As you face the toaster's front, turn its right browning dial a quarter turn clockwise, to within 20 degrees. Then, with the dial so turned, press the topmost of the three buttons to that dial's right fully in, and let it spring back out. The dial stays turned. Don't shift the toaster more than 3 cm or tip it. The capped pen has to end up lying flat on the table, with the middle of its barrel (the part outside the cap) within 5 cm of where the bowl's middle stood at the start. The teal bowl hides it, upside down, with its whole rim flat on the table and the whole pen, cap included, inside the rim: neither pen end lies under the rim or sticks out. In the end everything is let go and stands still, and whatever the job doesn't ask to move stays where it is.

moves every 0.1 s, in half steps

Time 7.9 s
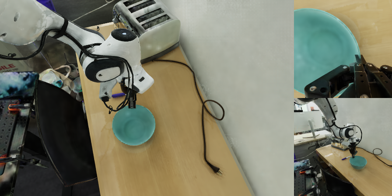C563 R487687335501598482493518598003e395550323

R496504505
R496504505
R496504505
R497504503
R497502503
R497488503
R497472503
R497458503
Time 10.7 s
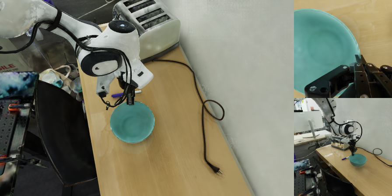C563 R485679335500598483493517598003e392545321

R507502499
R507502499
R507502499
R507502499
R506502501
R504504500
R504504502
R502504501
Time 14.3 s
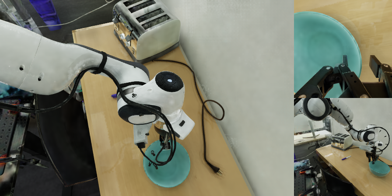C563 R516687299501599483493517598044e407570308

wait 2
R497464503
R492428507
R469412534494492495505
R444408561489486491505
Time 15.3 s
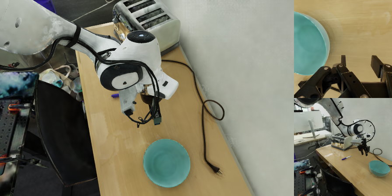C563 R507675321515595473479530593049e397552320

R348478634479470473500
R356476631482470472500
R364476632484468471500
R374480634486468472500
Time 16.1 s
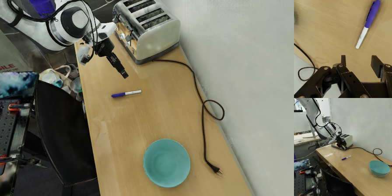C563 R476673369551579466462556574049e371542350

R426506651489468471500
R438512650489470471500
R451516649488472468500
R463516652489472466500
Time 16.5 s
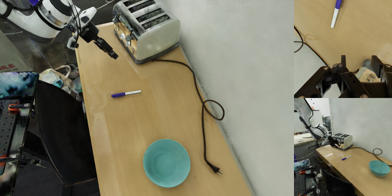C563 R464675393566569472459565564049e360546362

R472518645490472469500
R480518638492474470500
R485516627493476473500
R489516622494476475500
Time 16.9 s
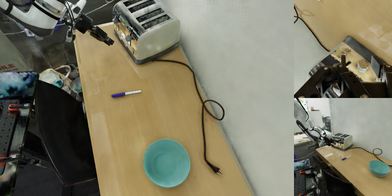C563 R459677415578558478461573556049e352555371

R496512583497484481500
R503508547499490488500
R508504517501494494500
R509498500
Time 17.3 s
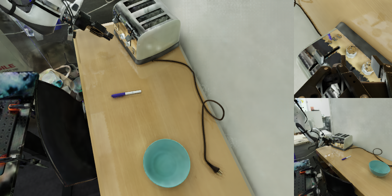C563 R458679423583553482462576552049e349560375

R508496497
R504496495
hold
hold
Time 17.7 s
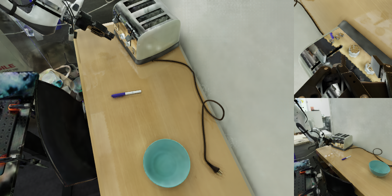C563 R459678423584552482463577552049e350561375

R496502498
R495504498
R495504498
R495502496
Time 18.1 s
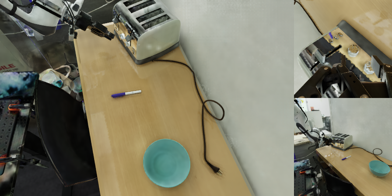C563 R459679423583553483463576553049e350561375

R497500497
hold
hold
R497496501
R497498501
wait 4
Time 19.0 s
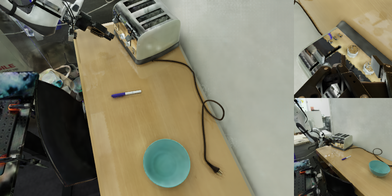C563 R459679423583553483462576552049e349561375

R523514493
R542526490
R549534489500498500500
R556540492
R556542501
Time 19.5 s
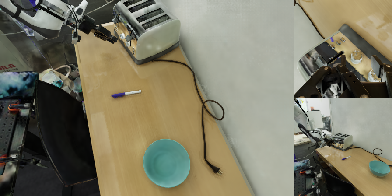C563 R463681420583553483462576552049e351562375

R553538508
R544534513
R539530515
R535528516
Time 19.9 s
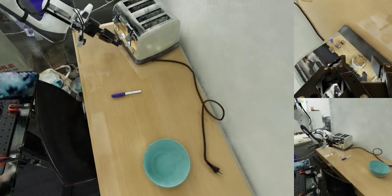C563 R468684418583553483462576552049e355566376

R533526515
R529524513
R530524511
R530524511
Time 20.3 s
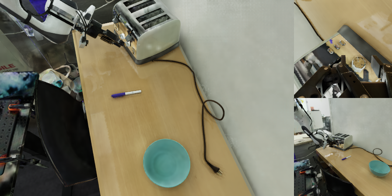C563 R470686418583553483462576552049e356568376

R527522512
R523518512
R518516513
R516514514
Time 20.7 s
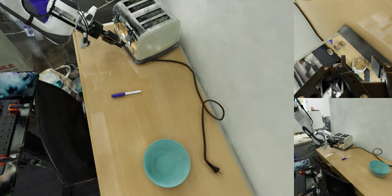C563 R472687418583553483463576552049e357570376

R514514513
R514514513500496500460
R513514510500496500460
R510512507500498500460
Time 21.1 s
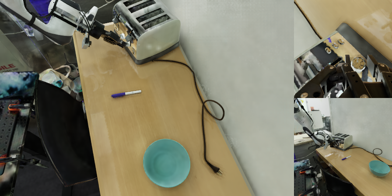C563 R473688419584553484462576552031e358571377

R505508504500500500465
R501502503500500500474
R497498503500500500475
R497498503500500500475
R497498503
R497498503
R497498503
R497498503
R497498503
R497498503
R497498503
R497498503
R497498503
R497498503
R497498503
R497498503
R497498501505500504490
R497498501512502508490
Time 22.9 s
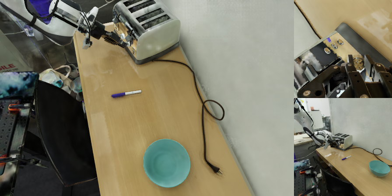C563 R473688419584553484462576552026e359571377

R497498501518502513490
R497498501525502518490
R497498503530502520490
R497498503534502522490
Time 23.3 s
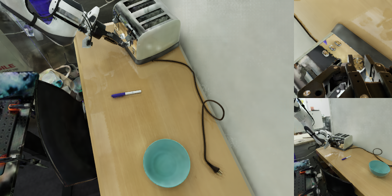C563 R473688420580559489458568560026e361569375

R497498503536502523490
R497498503536502523490
R497498503537502525490
R497498503539504526490
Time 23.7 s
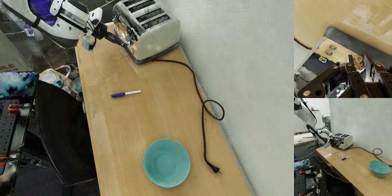C563 R473689420572569500452550571026e365566372

R497498503541504527490
R496498505541504527490
R496498505541502525490
R496498505541502525490
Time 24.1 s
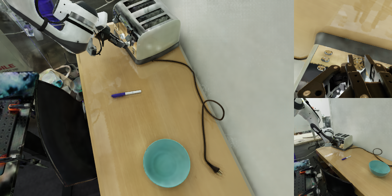C563 R473689420562577515447527581026e371566368

R491512496532504525490
R496498505531502518490
R496498505537504521490
R496498505540504522490
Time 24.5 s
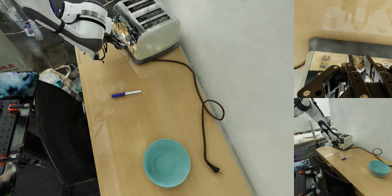C563 R473689420554580528446507584026e384565356

R496498505543506526490
R496498505543506526490
R496498505541506525490
R496498505541506525490
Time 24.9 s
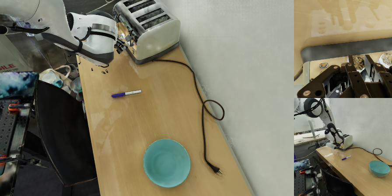C563 R473689421543579544448482583026e399567336

R496498505540506524490
R496498505538506523490
R496498505538506523490
R496498505536504523490
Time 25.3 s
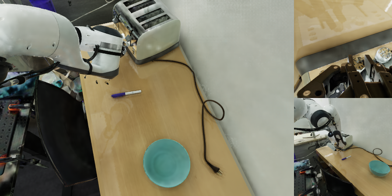C563 R473688421536573558453460579026e407576319

R496498505534504522490
R496498505530502520490
R496498505529502519490
R496498505526502516490e508570447
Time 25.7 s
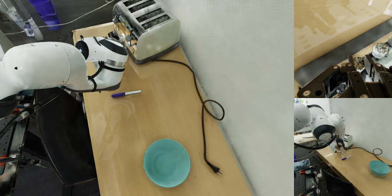C563 R472688421530566569460444572026e411588308

R496498505522500514490
R496498505516500509490
R496498505508500506490
R496498505503498503528
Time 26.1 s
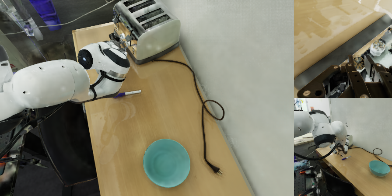C563 R472688421527562574463436567026e411595304

R496498505500498500528
R496498505498498499528e500496500
R490498509500498500518
R484500512499498502509
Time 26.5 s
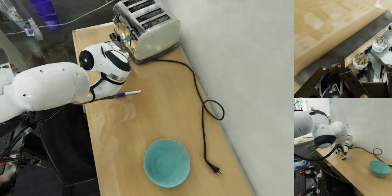C563 R474688421528561574463436567053e411596303

R480502511
R484502506
R492500503
hold
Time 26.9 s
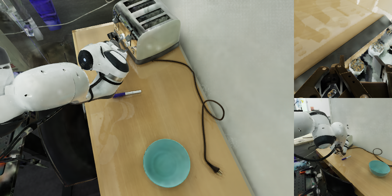C563 R471688422526561575463435566053e411596303

hold
R503498497
R505498498
R487496485495502496500
R468496473494502495500
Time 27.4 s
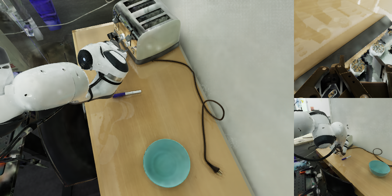C563 R471689422527562574464435567053e411596303

R464492464488506488460
R469484456483510479460
R483476455478514471460e487462407
R492468459473514466461e486458419
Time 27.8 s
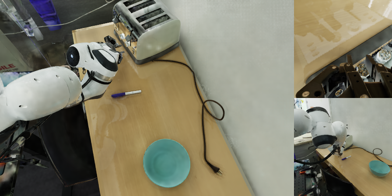C563 R468691417535566566463445575030e411592295

R498462464471516463470
R502460466470516460480
R513456471470516458490
R522450475471516456500
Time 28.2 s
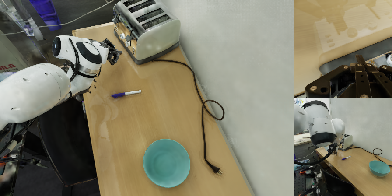C563 R468691411551570550463465586000e409586289

R535446481475516458500
R541444488478514462500
R542446499482510466500
R533450508492506474500
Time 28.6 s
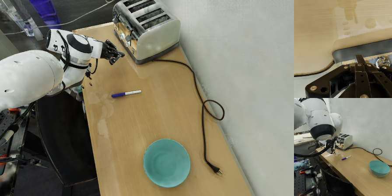C563 R472688406567566533467487594000e409579292

R528456510494504480500
R527464508495504482500
R528468506495504482500
R527468508495504482500
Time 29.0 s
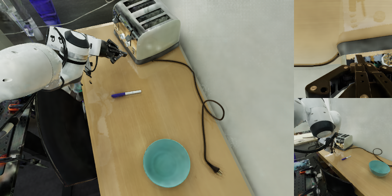C563 R475687404573563527469495595000e409577295

R526468510495504482500e495470540
R525468513495504482500e495468541
R519468515499502487500
R515468520504502491500
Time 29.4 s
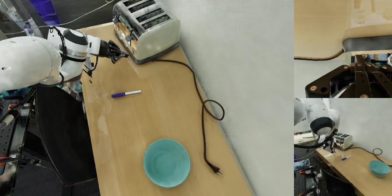C563 R477686403577560523470502595000e408575298

R511470520507502494500
R510474517508502497500
R507478518508502497500
R506480520508502497500
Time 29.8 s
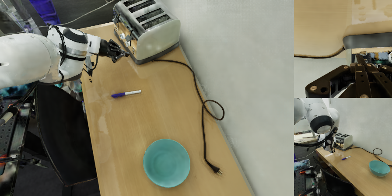C563 R478685403578559522471502596000e408573299

R504482520507500499500
R504486515
R506490511
R504496506
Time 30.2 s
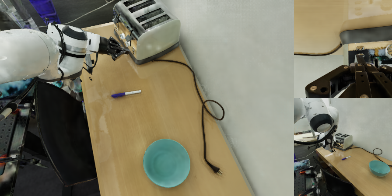C563 R479683405578558523471500596000e408572301

R503500503
hold
R499504502
R499504502
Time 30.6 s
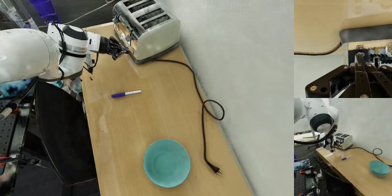C563 R479682405578557524471500596000e408572301

R497504501
R498504499
R498504499
R501504498
R501504498
R501504498
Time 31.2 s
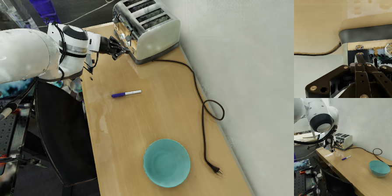C563 R479682406578558524471500596000e408572301

hold
hold
hold
hold
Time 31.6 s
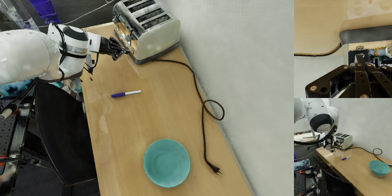C563 R479683405578558524471499596000e408572300

hold
hold
hold
hold
